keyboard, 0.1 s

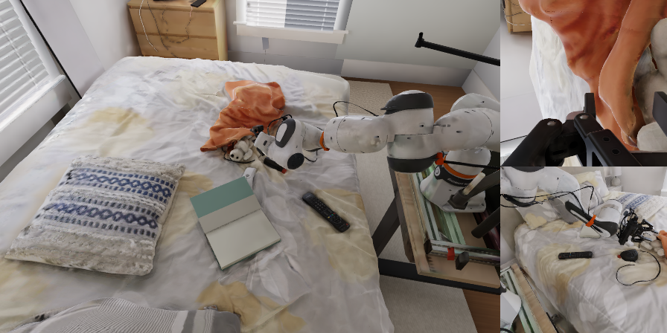R 18 857 969, -43 37 82, 17 93 -33, 51. Camera 962, 0 74 67, 100 0 0

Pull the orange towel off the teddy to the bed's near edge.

> a6 f7 w7 x1
